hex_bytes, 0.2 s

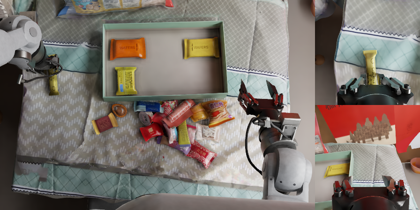R 262 1064 297, -7 56 83, 99 12 0, 69. L -310 1159 350, 1 100 1, 100 -1 6, 23. Camera 1176, 0 98 21, 100 0 0

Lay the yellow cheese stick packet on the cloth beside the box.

8008008008008008003608028097FF7F8804805947
